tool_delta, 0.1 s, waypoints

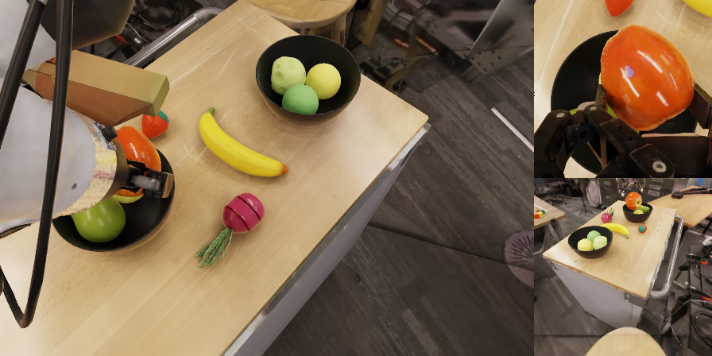R -181 443 237, -6 90 44, 96 18 -24, 72. Camera 553, 0 89 46, 100 0 0

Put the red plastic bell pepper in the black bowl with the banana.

R511504485501501502459
